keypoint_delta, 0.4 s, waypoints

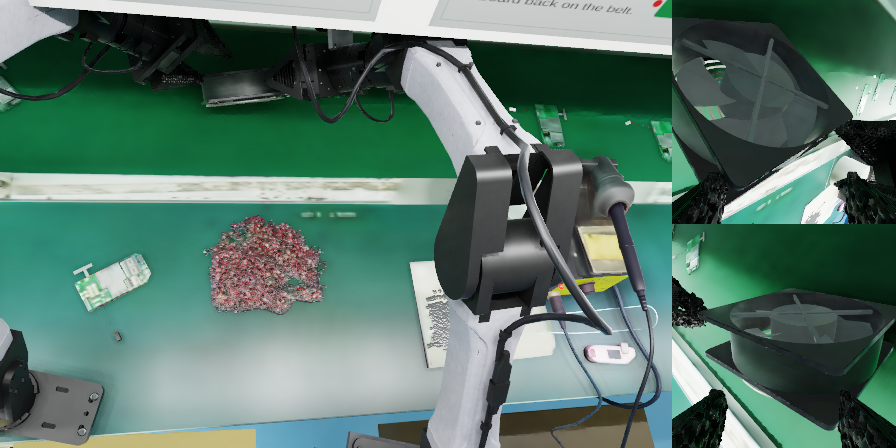R 47 607 463, -73 65 23, 65 55 52, 57. L -57 597 465, 71 67 21, 63 -74 25, 59. Camera 718, 18 91 37, 98 -19 0

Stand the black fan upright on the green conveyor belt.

R489511519494485482474487485 L516475516481483555492483568
